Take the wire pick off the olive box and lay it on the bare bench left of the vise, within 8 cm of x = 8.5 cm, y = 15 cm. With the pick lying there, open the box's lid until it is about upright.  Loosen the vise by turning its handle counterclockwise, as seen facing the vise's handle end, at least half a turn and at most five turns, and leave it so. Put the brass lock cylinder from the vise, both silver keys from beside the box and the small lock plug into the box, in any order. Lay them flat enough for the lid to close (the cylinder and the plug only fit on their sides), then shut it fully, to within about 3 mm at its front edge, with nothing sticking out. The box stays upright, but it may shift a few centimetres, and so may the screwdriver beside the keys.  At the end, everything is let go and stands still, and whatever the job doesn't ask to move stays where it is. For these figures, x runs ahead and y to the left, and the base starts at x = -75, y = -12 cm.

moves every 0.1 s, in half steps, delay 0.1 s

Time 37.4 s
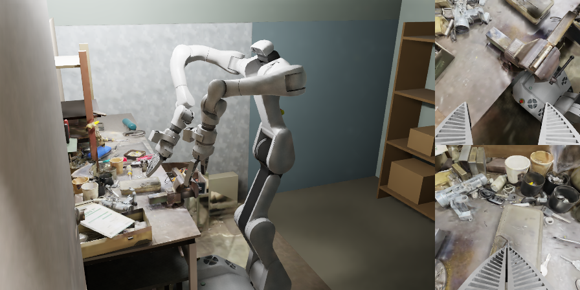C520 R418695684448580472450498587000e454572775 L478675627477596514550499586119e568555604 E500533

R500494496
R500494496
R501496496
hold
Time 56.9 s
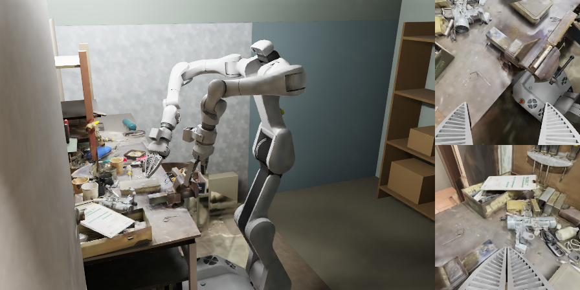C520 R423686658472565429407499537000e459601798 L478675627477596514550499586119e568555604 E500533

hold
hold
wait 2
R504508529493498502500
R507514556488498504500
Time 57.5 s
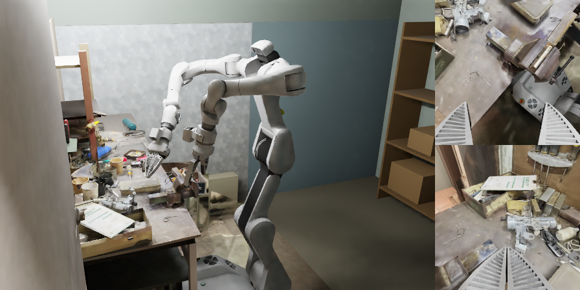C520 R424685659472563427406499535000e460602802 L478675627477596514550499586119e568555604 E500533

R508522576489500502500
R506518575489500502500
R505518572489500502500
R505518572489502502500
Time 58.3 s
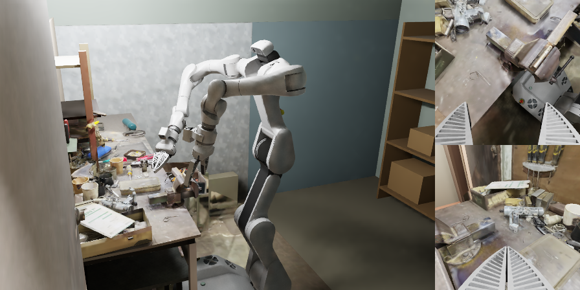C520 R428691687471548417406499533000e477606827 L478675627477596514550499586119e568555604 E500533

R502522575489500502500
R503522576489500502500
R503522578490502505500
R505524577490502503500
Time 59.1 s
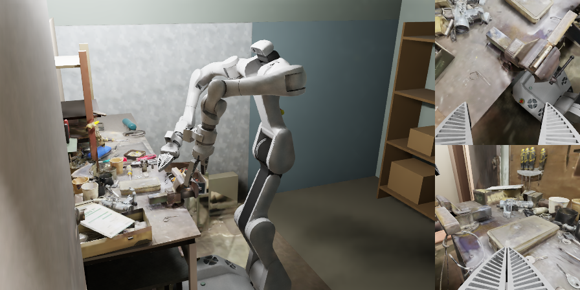C520 R429701709470535411405499532000e487611834 L478675627477596514550499586119e568555604 E500533

R496530499
R494526493
R496522492
R496518494
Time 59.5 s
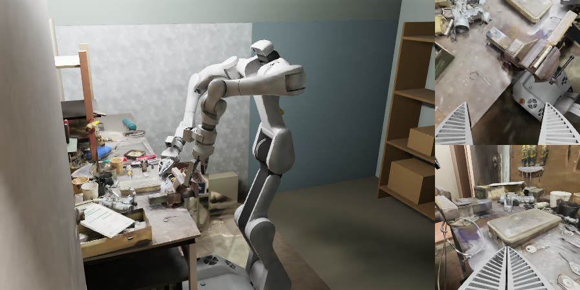C520 R430708709471534411405499531000e485616830 L478675627477596514550499586119e568555604 E500533

R493514495
R493512495
R493512495
R493510495
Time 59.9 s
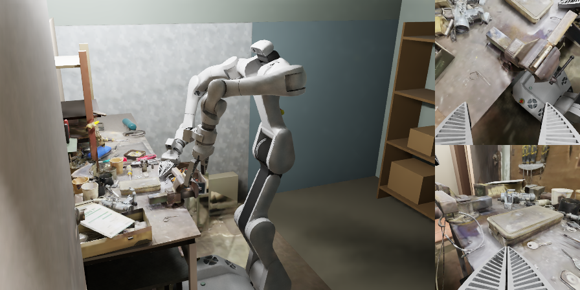C520 R429711709471534411405499531000e485618829 L478675627477596514550499586119e568555604 E500533

R495510496
R495508496
R494504498
R492500499
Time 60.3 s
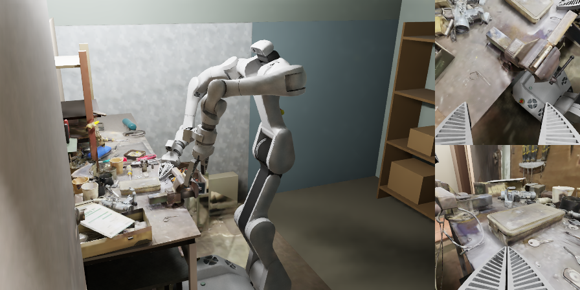C520 R430712708471534411405500531000e485619828 L478675627477596514550499586119e568555604 E500533

R492498499
R492498499
R496500499
hold
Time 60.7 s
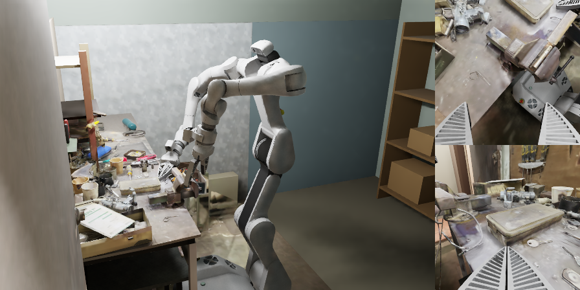C520 R429712708471534411405500531000e484619827 L478675627477596514550499586119e568555604 E500533

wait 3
R494500487
R490500475
R491502473
R489504477
R490494481
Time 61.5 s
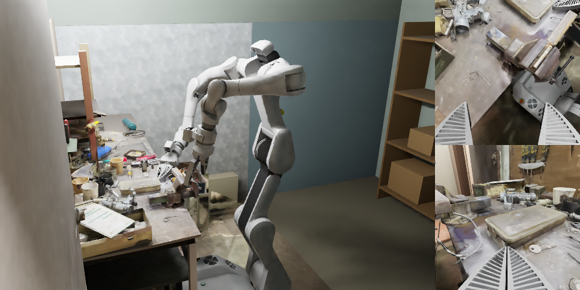C520 R428712704470534411405500531000e483620826 L478675627477596514550499586119e568555604 E500533

R492486486
R495472492
R494466498
R494458500
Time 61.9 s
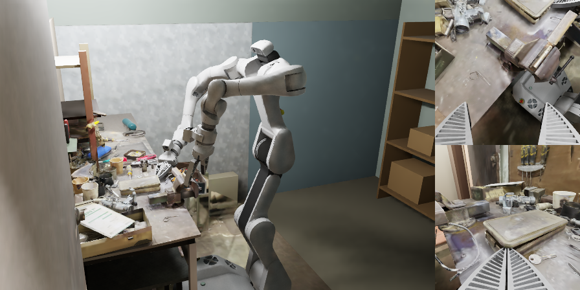C520 R426707701470533411405500532000e482617826 L478675627477596514550499586119e568555604 E500533

R491450496
R483440494
R478432490
R465422485
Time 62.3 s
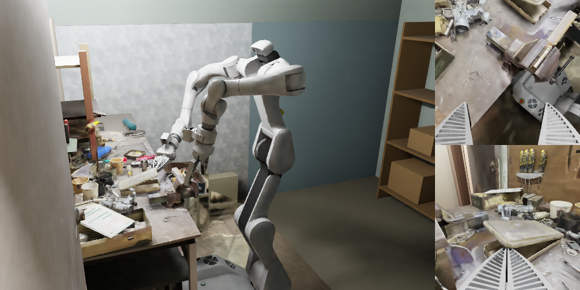C520 R424697700470534411405500532000e482612829 L478675627477596514550499586119e568555604 E500533

R453416482
R439414481
R431416478
R425426478
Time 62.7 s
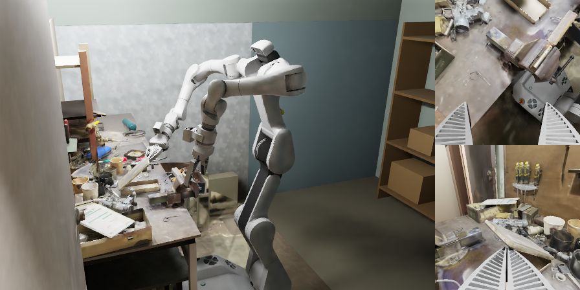C520 R413680696470534411405500532000e479605830 L478675627477596514550499586119e568555604 E500533

R419434476
R423452477
R429466478
R441478482
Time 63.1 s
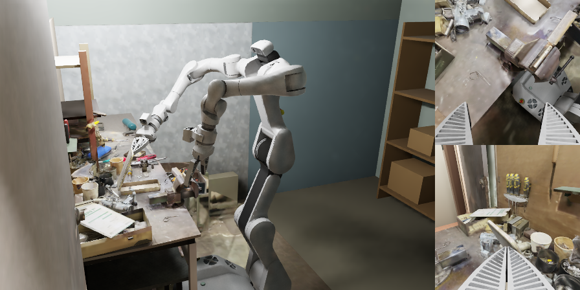C520 R399670692470534411405500532000e475602826 L478675627477596514550499586119e568555604 E500533

R439484481
R439490479
R448494480
R464500487
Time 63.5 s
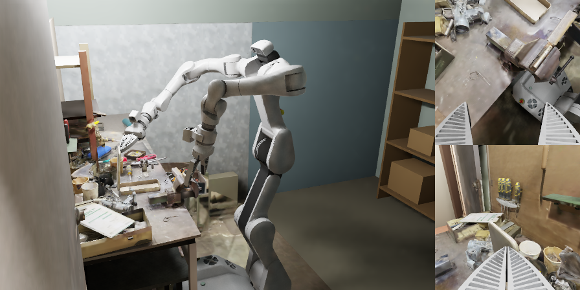C520 R386665688470533411405499532000e469602819 L478675627477596514550499586119e568555604 E500533

R473506492
R475510493
R479510492
R485510494
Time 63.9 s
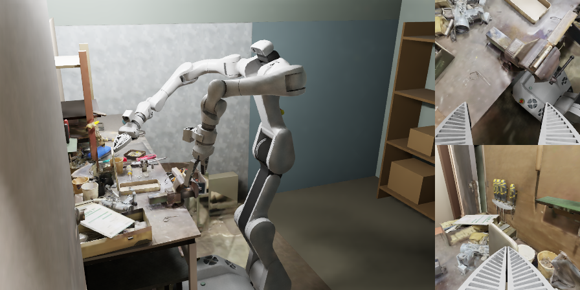C520 R380665687470533411405499532000e466603814 L478675627477596514550499586119e568555604 E500533

R489510496
R491510496
R491508496
R491508496
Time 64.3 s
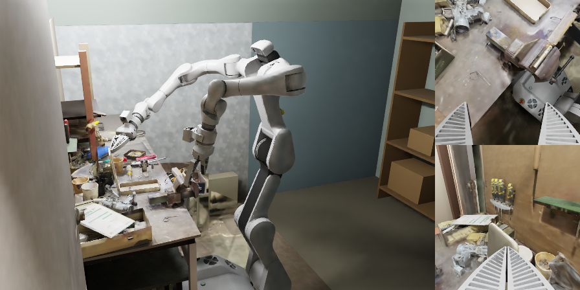C520 R377665686470533411405499532000e465604811 L478675627477596514550499586119e568555604 E500533

R493508497
R494508498
R498508499
R500508500
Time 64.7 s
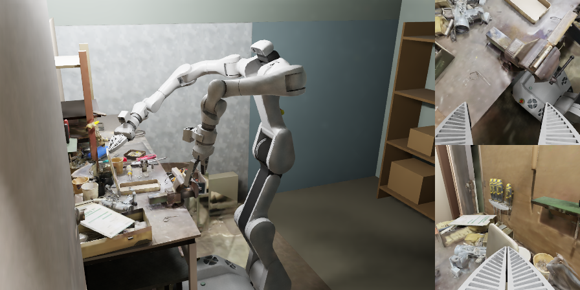C520 R376665685470533411405499532000e464605810 L478675627477596514550499586119e568555604 E500533

R502506501
R502506501
R502506501
R502506501
R502504501
hold
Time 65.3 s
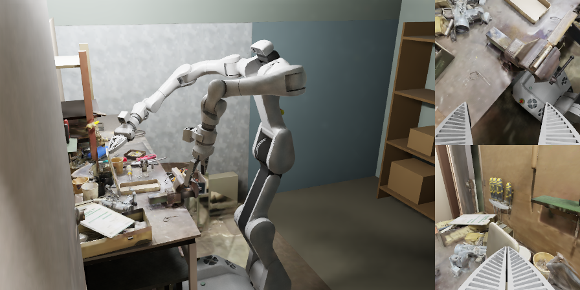C520 R376666685470534411405499532000e464605810 L478675627477596514550499586119e568555604 E500533

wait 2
R517502523
R536500548
R526500544
R532498534
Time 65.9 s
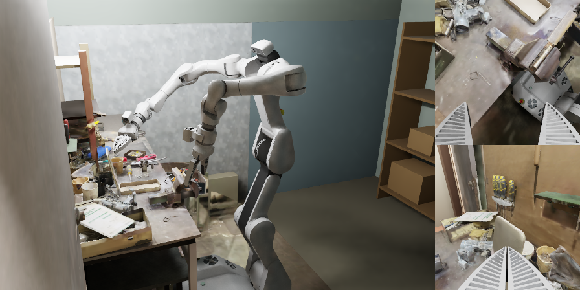C520 R381667690471535411405501531000e467604815 L478675627477596514550499586119e568555604 E500533

R550506532
R559510535499502502500
R534502523
R539506517
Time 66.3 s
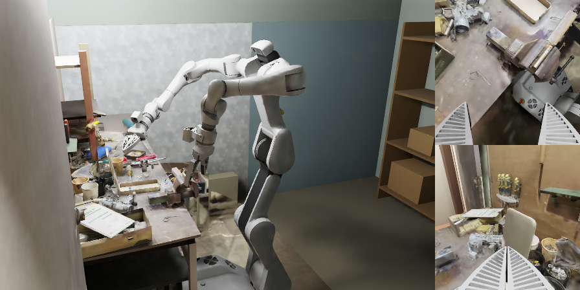C520 R390669696470535411405501532000e473602824 L478675627477596514550499586119e568555604 E500533

R555512514
R569518515497502501500
R543510512
R546516513
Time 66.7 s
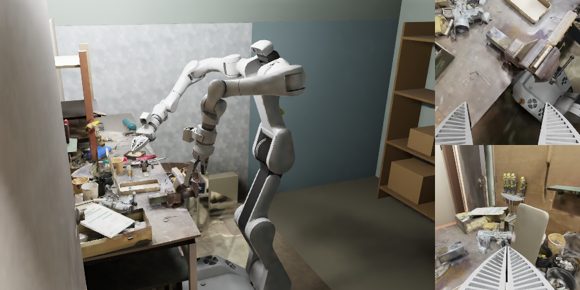C520 R402672699469533411406500533000e479602830 L478675627477596514550499586119e568555604 E500533

R559518514
R573524517
R544512512
R544512512497502501500
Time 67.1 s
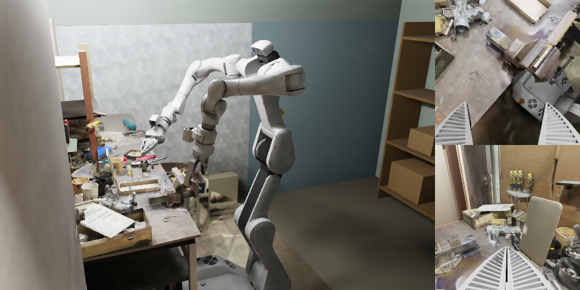C520 R413675701469533411406500533000e484602835 L478675627477596514550499586119e568555604 E500533

R559516514
R573524517e523492517
R547514511e509488510
R535494504
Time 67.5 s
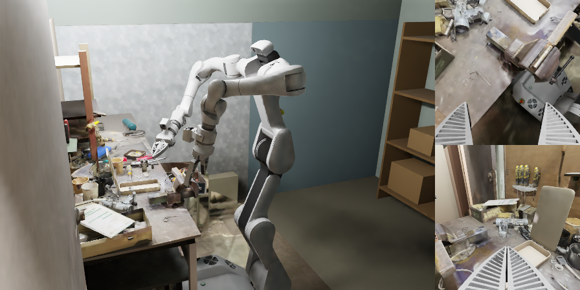C520 R424681704468534411406501534000e488602838 L478675627477596514550499586119e568555604 E500533

R549500506496502505500
R568516513
R550514510
R548514509
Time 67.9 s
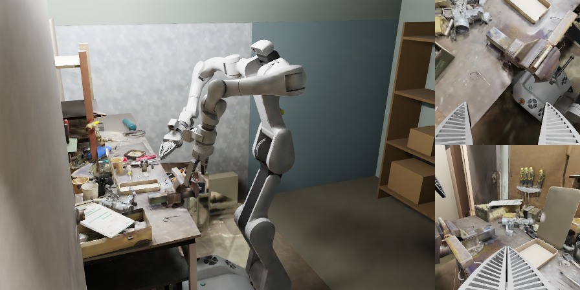C520 R434682706467532411406499535000e492601840 L478675627477596514550499586119e568555604 E500533

R560518510497502501500e505494504
R573524510e501496503
R539498498
R540504491497504501500
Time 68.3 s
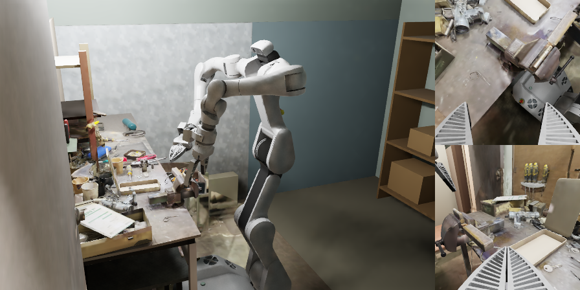C520 R446686708466532411407500536000e493601841 L478675627477596514550499586119e568555604 E500533

R559520492499506502500
R578532491499504497500e477516483
R555522495e473510481
R548516482498504499500
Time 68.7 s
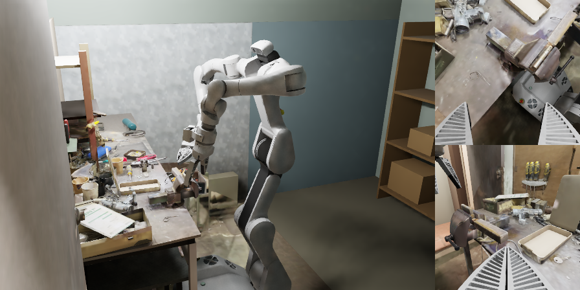C520 R455691708462532413408500540000e491604839 L478675627477596514550499586119e568555604 E500533

R549520478497508503500
R574534474498508499500
R558530483
R555532478500504496500
